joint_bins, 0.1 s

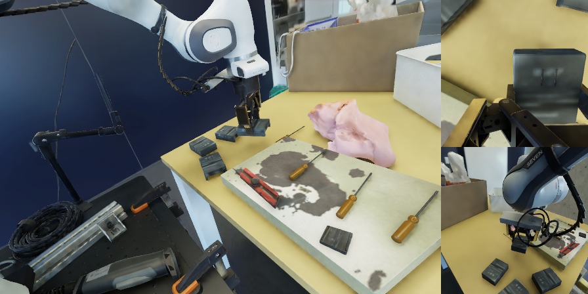R joints 41 49 -35 -95 36 134 49, 667 123 78, 0 0 -100, 86 51 0, 66. Camera 294 -361 377, 39 78 -49, 81 -55 -22

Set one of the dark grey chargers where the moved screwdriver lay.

124 126 130 125 126 130 112 77
